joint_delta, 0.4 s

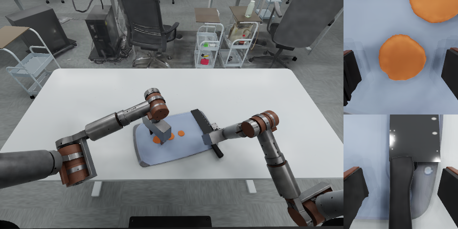R joints -85 86 80 -118 6 95 5, 540 -195 44, 41 17 -89, 36 -93 -1, 61. L joints -123 -103 143 -74 -20 102 -23, 547 61 30, 0 0 -100, -72 -69 0, 68. Torso joints 553. Base. Head 0 53. Camera 156 3 720, 61 -1 -80, -1 -100 1

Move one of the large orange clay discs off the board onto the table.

R497498500513502485500499 L490511519500478490487499 B500500500 E500499
